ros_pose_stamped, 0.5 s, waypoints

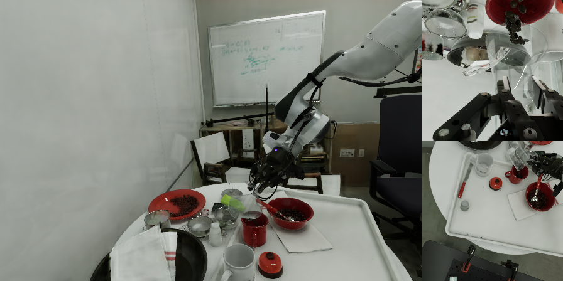R 651 -17 195, 35 77 -54, -91 41 -1, 25. Camera 409 567 518, 55 -80 -24, -83 -55 -7
pose: {position: {x: 0.6508, y: -0.0168, z: 0.1947}, orientation: {x: -0.479, y: 0.734, z: 0.259, w: 0.406}}
gripper: {position: 0.0254}

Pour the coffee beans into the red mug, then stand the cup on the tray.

pose: {position: {x: 0.6461, y: -0.0271, z: 0.1904}, orientation: {x: -0.458, y: 0.691, z: 0.308, w: 0.467}}
gripper: {position: 0.0156}
